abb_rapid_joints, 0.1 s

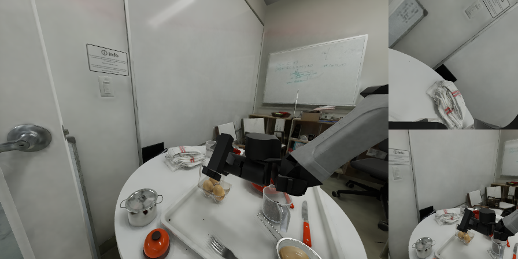R joints 24 151 99 49 27 -50, 643 170 186, 100 -6 -4, 0 -63 78, 69. Camera 411 535 400, 62 -74 -25, -76 -64 2
MoveAbsJ [24.1,150.8,98.8,49.4,27.3,-49.6], vmax, fine, tool0;
g_MoveTo 69.4;

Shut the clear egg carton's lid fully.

MoveAbsJ [23.3,150.9,96.8,49.5,26.6,-49.7], vmax, fine, tool0;
g_MoveTo 70.0;
